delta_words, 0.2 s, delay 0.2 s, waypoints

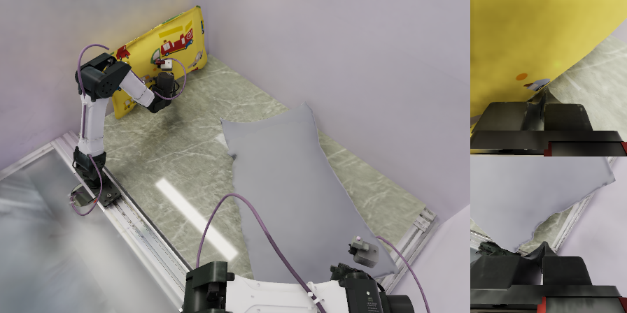R 229 759 130, 18 85 49, 94 1 -35, 0. L -283 916 977, -10 32 94, 99 4 9, 0. Camera 951, 0 83 56, 100 0 0

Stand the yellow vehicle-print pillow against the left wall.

R right 1 tipaway 0 L right 5 up 11 near 5 tipaway 2 ccw 1 tipright 1
